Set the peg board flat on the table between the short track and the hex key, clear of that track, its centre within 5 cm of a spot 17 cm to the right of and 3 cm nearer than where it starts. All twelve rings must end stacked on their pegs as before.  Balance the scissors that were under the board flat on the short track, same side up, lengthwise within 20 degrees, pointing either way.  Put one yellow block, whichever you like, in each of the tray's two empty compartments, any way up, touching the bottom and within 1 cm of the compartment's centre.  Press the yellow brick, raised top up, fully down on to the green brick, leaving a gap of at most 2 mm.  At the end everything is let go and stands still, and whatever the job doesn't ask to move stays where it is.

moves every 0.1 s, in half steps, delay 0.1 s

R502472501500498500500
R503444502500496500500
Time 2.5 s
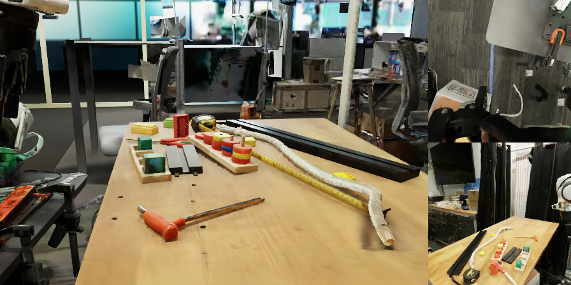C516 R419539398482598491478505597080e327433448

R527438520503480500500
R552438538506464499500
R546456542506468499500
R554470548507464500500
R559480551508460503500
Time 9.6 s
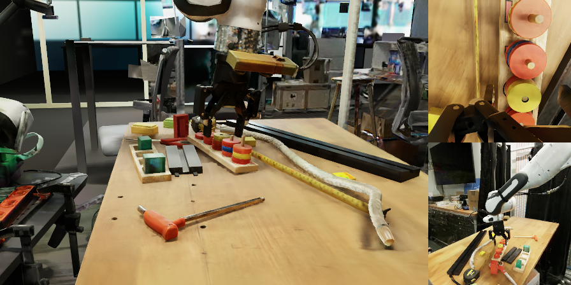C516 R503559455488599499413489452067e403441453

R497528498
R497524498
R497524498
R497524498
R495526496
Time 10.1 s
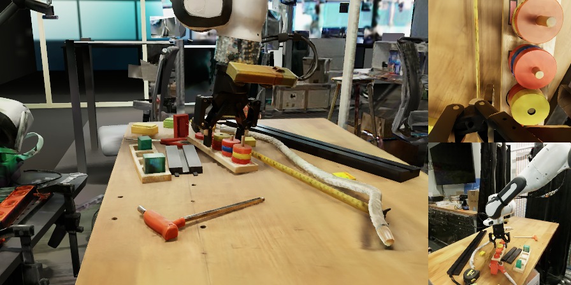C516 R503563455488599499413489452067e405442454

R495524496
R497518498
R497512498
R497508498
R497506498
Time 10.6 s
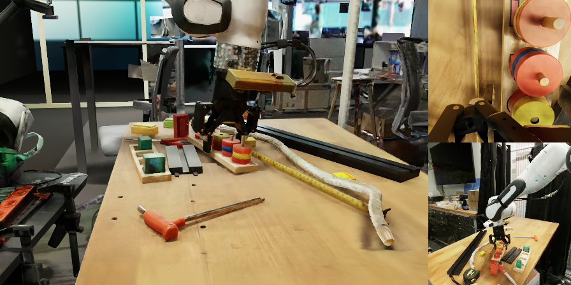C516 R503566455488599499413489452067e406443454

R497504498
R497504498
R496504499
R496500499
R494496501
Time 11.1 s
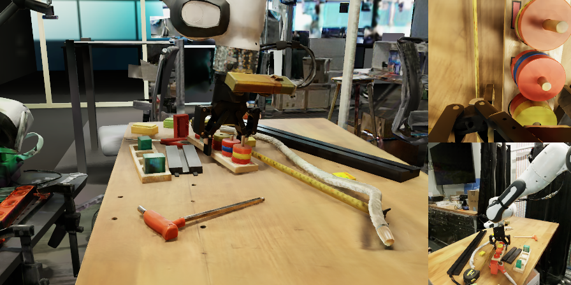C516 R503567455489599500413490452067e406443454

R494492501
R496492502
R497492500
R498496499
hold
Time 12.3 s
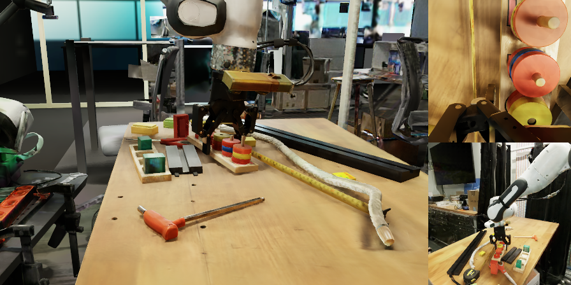C516 R502566455490600500413491452054e405442453

R501502498499500502460
R501502498499500502460
R501502498499500502460
R501502498499500502460
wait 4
R502488494499508502490
R503474490497516500490
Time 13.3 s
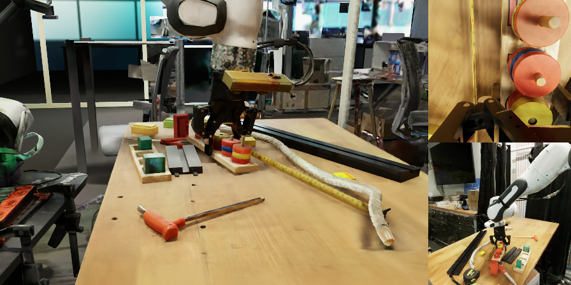C516 R502566455490599500413491452053e405442453

R505470474497532498490
R508470459495544496490
R505472449496550495490
R503472445498554496490
R500474450499556494490
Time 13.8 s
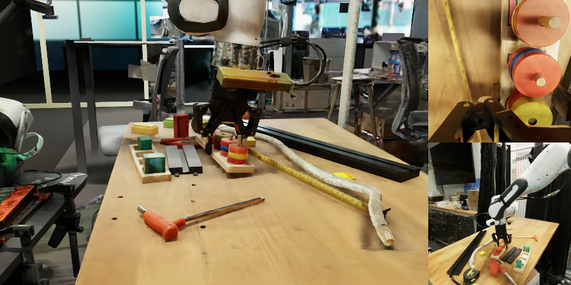C516 R503565449489599499405490471053e405442452

R499474454499556494490
R496476458500556493490
R492476460500556493490
R490478460500558490490
R485480459500558490490
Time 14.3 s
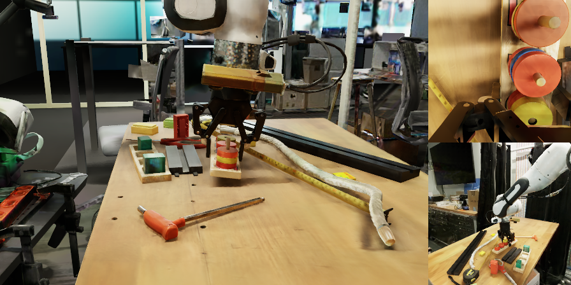C516 R503564439490599500401490504053e405442450

R482482460500558490490
R482482460498558489490
R481484459499558487490
R480484460499558487490
R476484462499558487490
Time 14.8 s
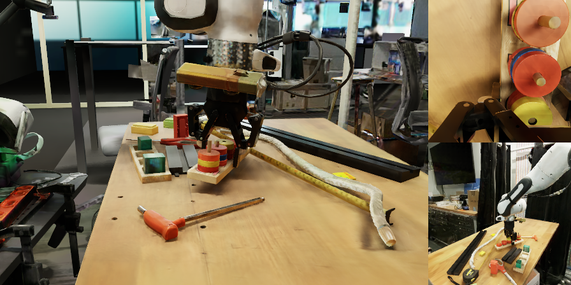C516 R501563430492600499409493540053e403441448

R473484463499558487490
R472484464499558487490
R469486465499558487490
R468486466499558487490
R465488467499558487490
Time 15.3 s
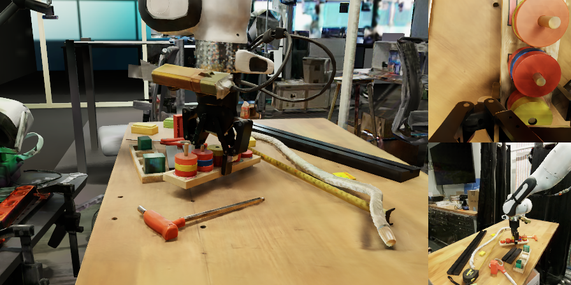C516 R498564422494600499425496566053e401439447

R463490470499558487490
R461492472499556487490
R470490483500540490490
R474494488500538490490
R479498492500536490490
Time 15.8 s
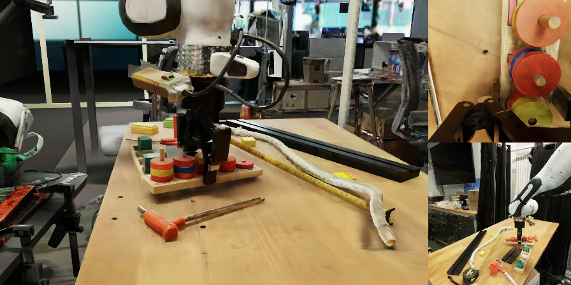C516 R492565415496600498449499586053e398437445

R480500493500534490490
R484498498500526490490
R489498502500518490490
R492500507502512491490
R494504508502508491490
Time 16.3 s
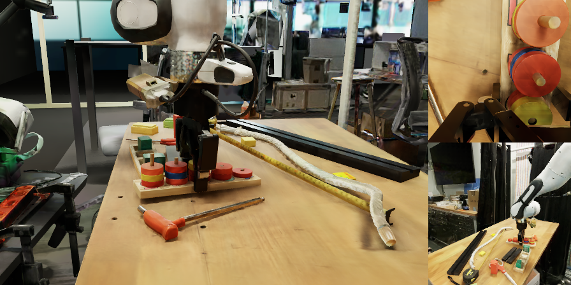C516 R490567413496600498462501593053e397437445

R497506508502506491490
R497508508502506491490
R498506506500504493490
R498504506500504493490
R498504506500504493490
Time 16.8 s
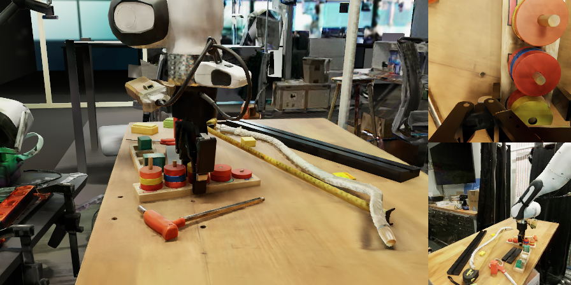C516 R490568413497600498464501593053e397437445

R498504506500504493490
R498502506500504493490
R496502505
R496502505
R496502505
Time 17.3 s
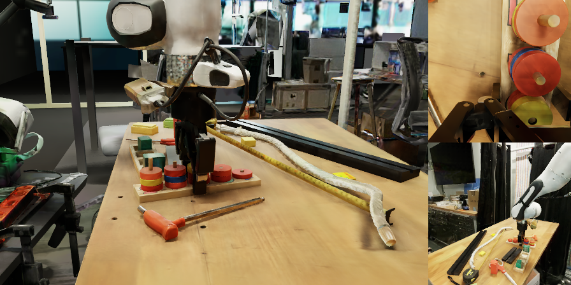C516 R490568413499600498464501593053e397437445

R495502504
R495502504
R495502504
R495502504
R495502504
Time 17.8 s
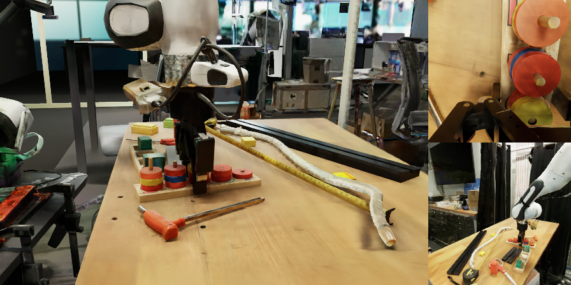C516 R490568413500600498465502594053e396437445

R495502504
R495500504502500501514
R495500504502500501512
R495470504502500501512
R497438500500500500506
R498392506500506500500
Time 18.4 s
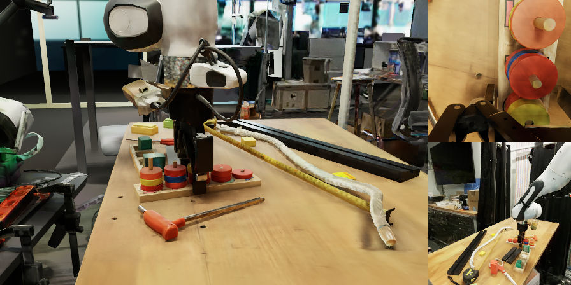C516 R490568414501600498465502594065e394435445

R493356510499512502500
R480352540500520503500
R471362570500526503500
R463402584498526503500
R459440589498522503500
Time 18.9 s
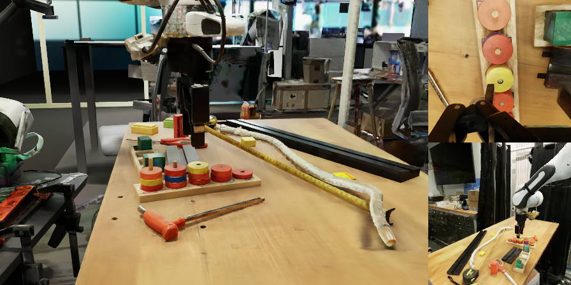C516 R489548422501600500476500597065e383431444

R456468587498520503500
R464482553495514504500
R466484550495514504500
R468484553493516502500
R466482567494518501500
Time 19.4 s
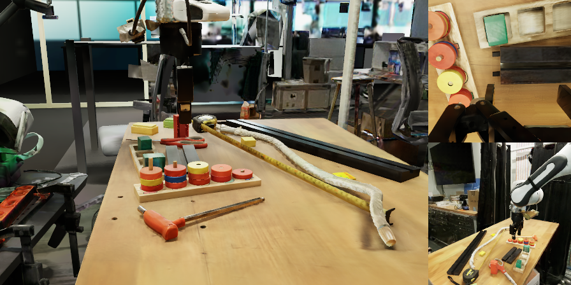C516 R484544438500600501488499599065e375429443

R473482550494514501500
R474482553496514499500
R474482555496516499500
R471482566496518499500
R479482549494514498500
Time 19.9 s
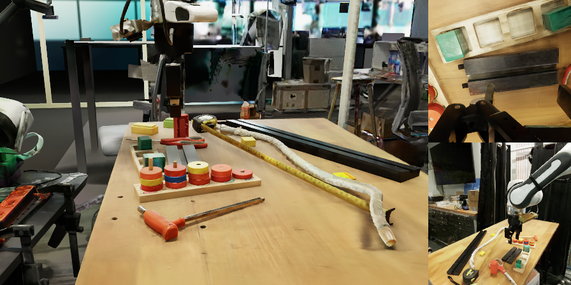C516 R479544452499600502499498600065e371428444

R479484552494514498500
R480484555494516498500
R477484565494518498500
R483484547494512498500
R483486550494512498500
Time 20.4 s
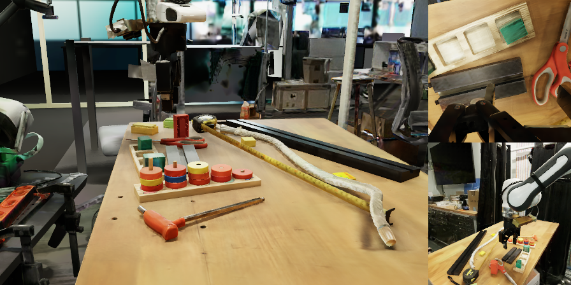C516 R475544467499600502509498600065e369427445

R485486544495514496500
R484486545495514496500
R486486542495512496500
R490484534495510496500
R494484525495508496500
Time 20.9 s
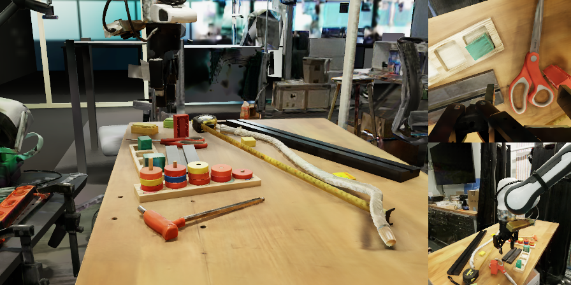C516 R471544477499600502517499598065e367427446

R495486516495508496500
R496486512497506498500
R497486510497506498500
R498486509497504498500
R499486512497504498500
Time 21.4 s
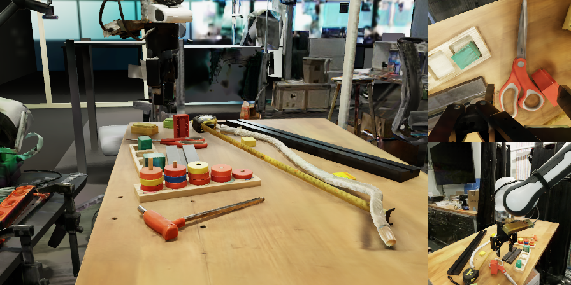C516 R470544482499600501522499598065e367427447

R499486512
R500486507
R502486501
R504486498
R504486495
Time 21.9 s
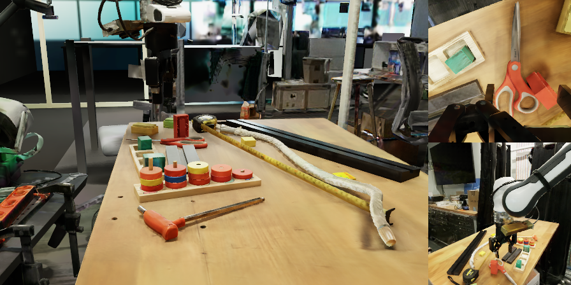C516 R469544485499600501523499597065e367427447

R505488494
R503490492
R504494491
R502496491
R500500493
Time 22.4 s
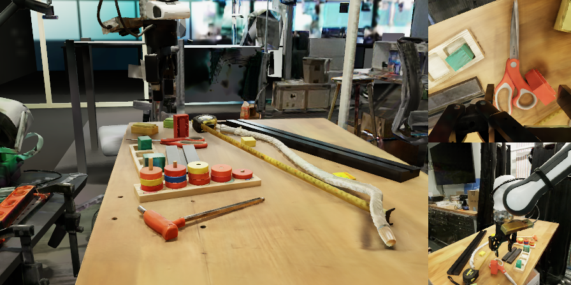C516 R469542485500600501523499597065e366427447

R501500496
hold
hold
hold
hold
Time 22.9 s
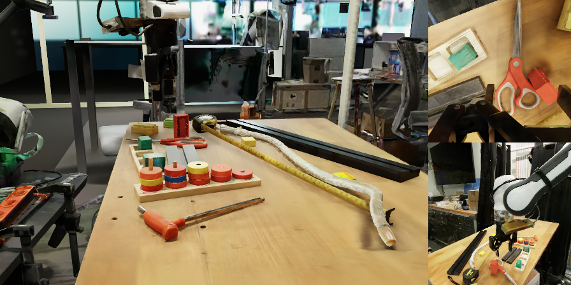C516 R469542484500600500523500597065e366427447

hold
hold
hold
hold
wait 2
R495510504496500485475
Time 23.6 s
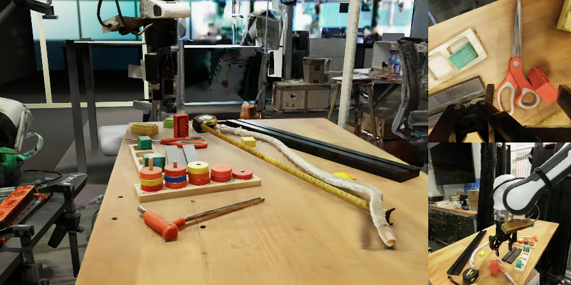C516 R469542484500600500523500597065e366427447

R489518504493500470475
R481528509490500456478
R470532507492500450488
R466548505497500463500
R470560500502500477500
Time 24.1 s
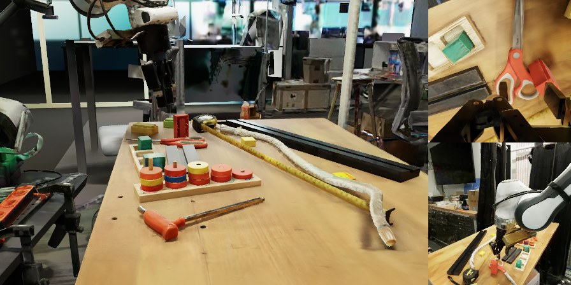C516 R470546485519598492523503597040e363427447

R482570497504500488500
R494570495506500492500
R500568500504498495500
R502560504
R502552507
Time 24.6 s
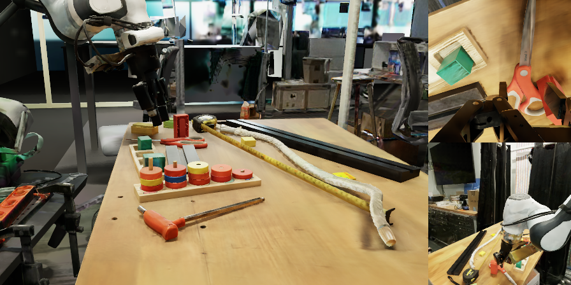C516 R468557484526596491524503597040e365427449

R501538508507500498500
R501530508507500498500
R501526508505500496500
R502524507
R502524507
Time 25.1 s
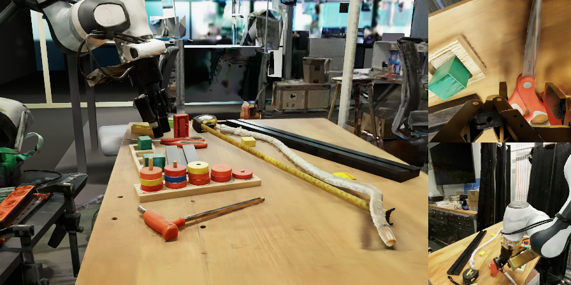C516 R469563483526596491524502597040e371428451

R503526510
R503522510
R503516510
R503510510
R504506511
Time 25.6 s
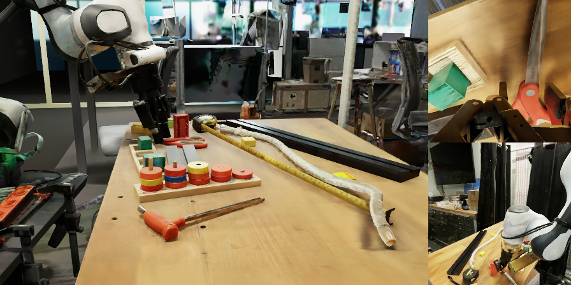C516 R469566483526596491524502597040e374429451

R503504510
R502504511
R501504508
R499504504
hold
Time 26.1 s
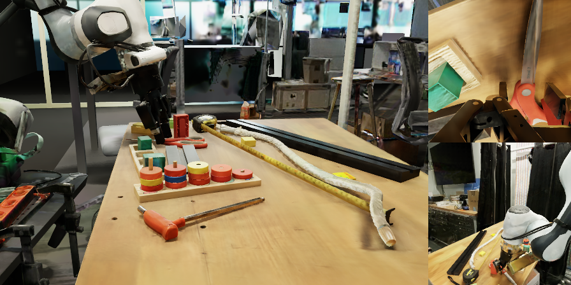C516 R469567484527596493524501597040e375429452

hold
hold
R496498499
R496498499
R496498499
R496498499
R496498499
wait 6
R498498499500500500460
R498498499500500500460
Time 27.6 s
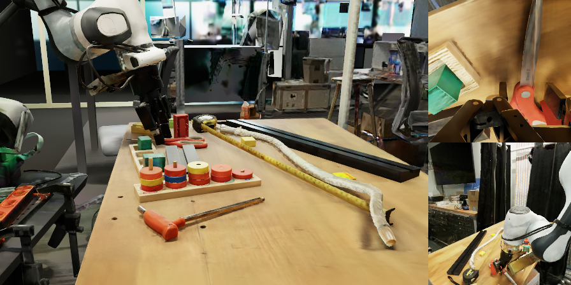C516 R469567484527596493523500597039e375429452

R500500500500500500463
R500500500500500500472
R500500500500500500478
R500500500500500500478
R500500500500500500478
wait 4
R500472500
R500444500
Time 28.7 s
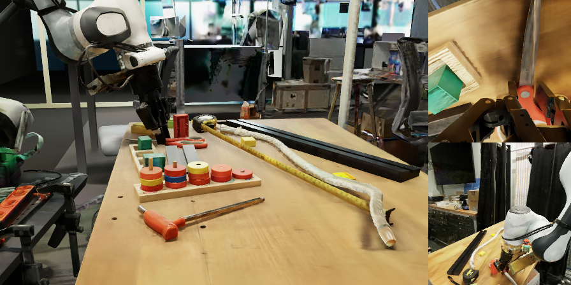C516 R469567484527596493523500597022e374429451

R500426497499510502490
R499418494499520502490
R501422488498534503490
R507430483500544503490
R515444473500550503490
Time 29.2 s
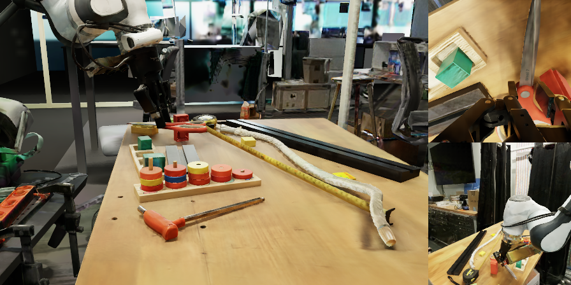C516 R470555482527596490535499594022e366427449

R520456465500552503490
R526470455499554504490
R530478450499556504490
R532486449499556504490
R537492450499556504490
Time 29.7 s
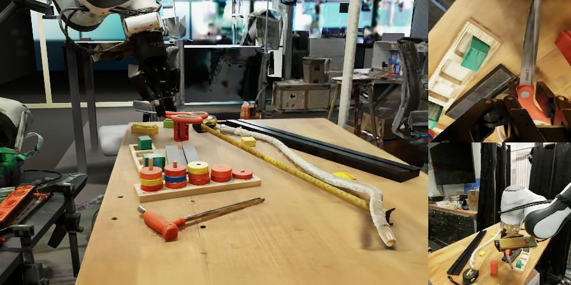C516 R472548474523596482564499577022e362427448

R538500451501556506490
R540506452501554506490
R542512454501554506490
R542518454501556506490
R542524454501556506490
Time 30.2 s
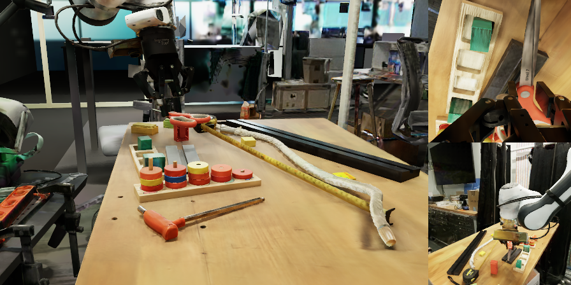C516 R477547462516596476588498548022e367427448

R542532454500556507490
R538544458500556507490
R535552466500554507490
R530544480501540506490
R524544491501530506490
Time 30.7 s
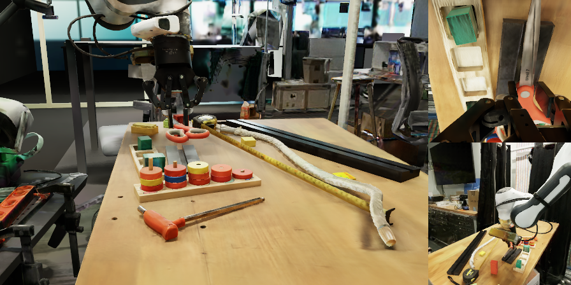C516 R481552455508596473598498519022e375429449

R520542497501524506490
R516542499501520506490
R516538499501516506490
R516530499499512504490
R517526500499508504490
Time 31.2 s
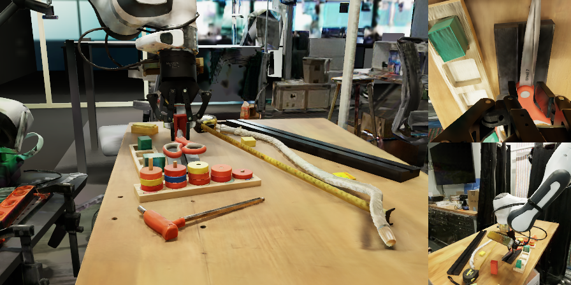C516 R481558454503596472600499506022e381430450

R517526500
R517526500
R517528500
R518528499
R520524500
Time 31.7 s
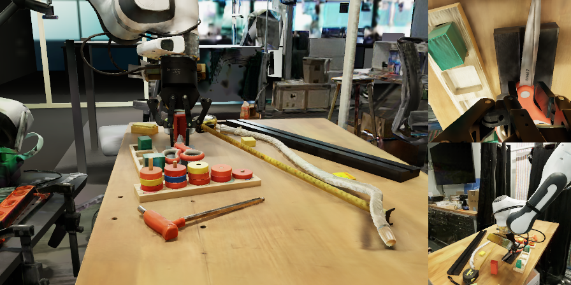C516 R481561454501596472600500504022e384431450

R521520498
R521514498
R521512498
R521510498
R520510497
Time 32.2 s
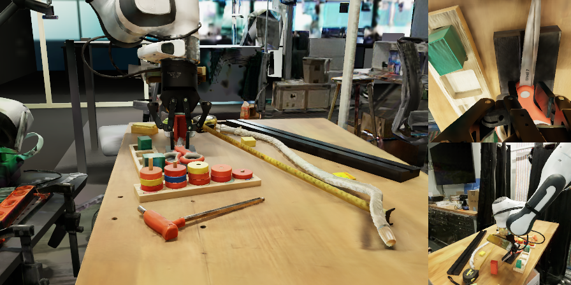C516 R481562454501596472600500503022e385432450

R518510499
R513510499
R506506502
R500504503
R498504503
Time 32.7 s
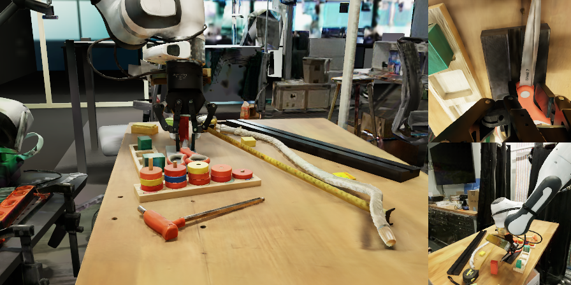C516 R484563453501596472600500503022e388433451

R496504502
R496504502
R496504502
R496504502
R496504502
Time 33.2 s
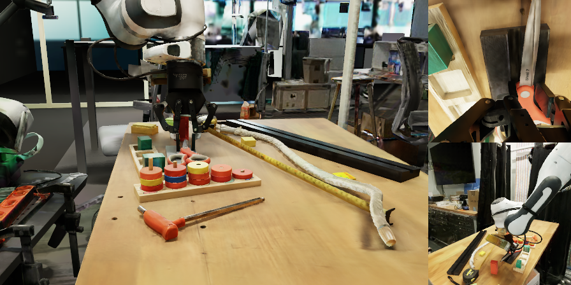C516 R484563453501596472600500503022e388433451

R496504502
R496504502
R496502502502500501522
R496500502502500501522
R496472502502498501522
R497442500502498501514
R512420494502482501505
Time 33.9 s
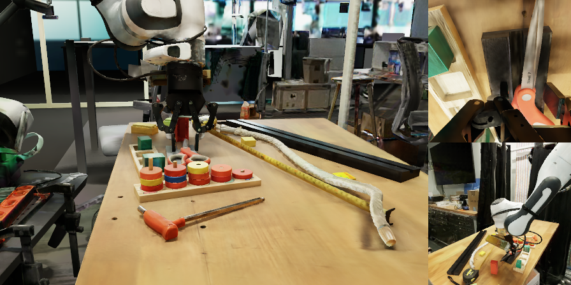C516 R484563454501596472600500504044e387433451

R521404488503468502500
R537412480505458504500
R549426471506452505500
R559446464505450506500
R566462461505450506500
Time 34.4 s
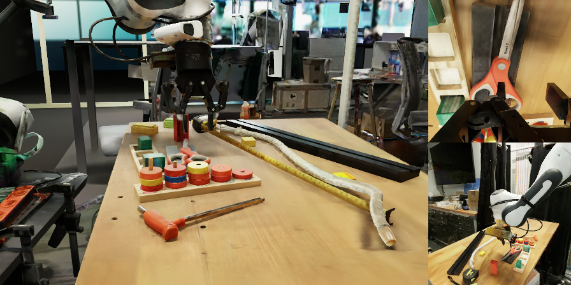C516 R491552452506596473596501527044e385432450

R576474464505450506500
R584486467506448505500
R588492468508448506500
R591492468509448504500
R592492466508448503500
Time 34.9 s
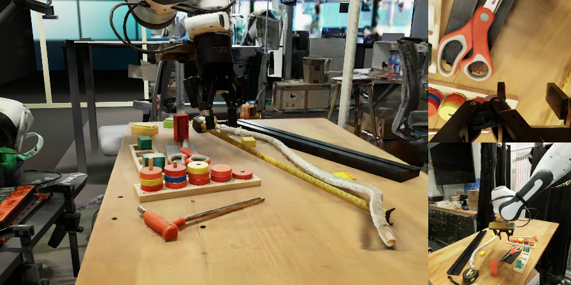C516 R505550445511597478580505560044e392434448

R595488466508448503500
R594488467508448503500
R594488470508448503500
R596488471508446503500
R596486471509446502500
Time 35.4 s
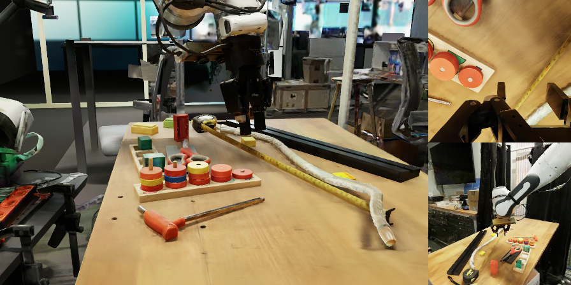C516 R519550438514598483558506581044e400439446

R596486471509448502500
R594484470508448503500
R593484472509448504500
R593482472508448506500
R596482471509446504500
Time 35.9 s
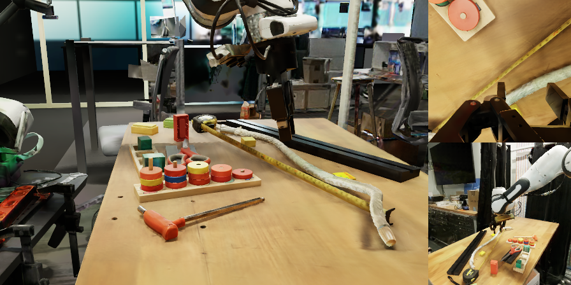C516 R534551433516598490527506596044e411447442

R593480472509448504500
R573480479510462503500
R566480481510468503500
R561478485510470503500
R558474485509470502500
